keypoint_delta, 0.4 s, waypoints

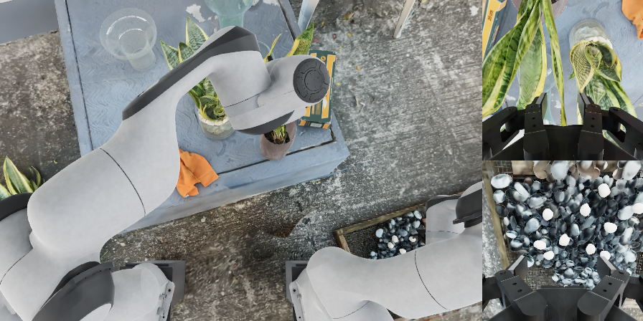R 624 1226 0, -10 99 -3, 28 0 -96, 85. L 26 743 407, -24 85 46, -90 -2 -44, 40. Camera 1406, -2 96 26, 100 2 0

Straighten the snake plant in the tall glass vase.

R500500500500500500500500500 L501507500506501504498500499
